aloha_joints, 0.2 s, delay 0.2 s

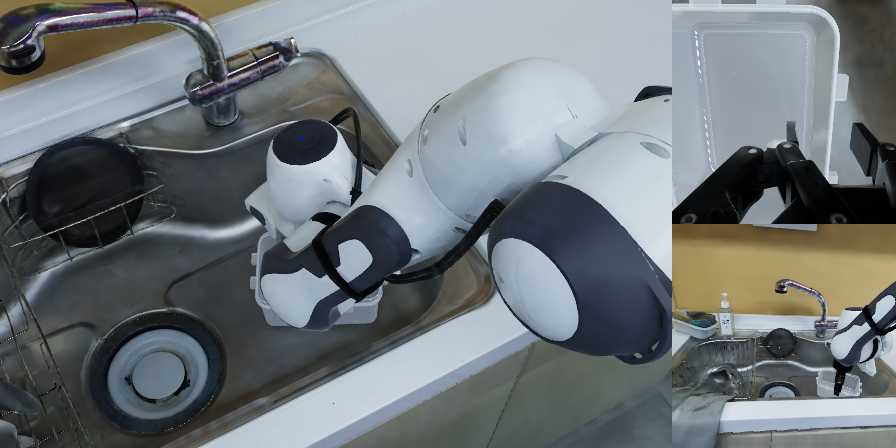R joints 2 37 5 -114 -10 152 -45, 599 68 172, 1 -5 -100, -86 50 -3, 44. Camera 91 341 1153, 50 -30 -81, -51 -86 0
[0.028, 0.650, 0.092, -1.989, -0.179, 2.653, -0.793, 0.50]

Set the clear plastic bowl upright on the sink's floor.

[0.028, 0.650, 0.092, -1.989, -0.183, 2.653, -0.793, 0.02]
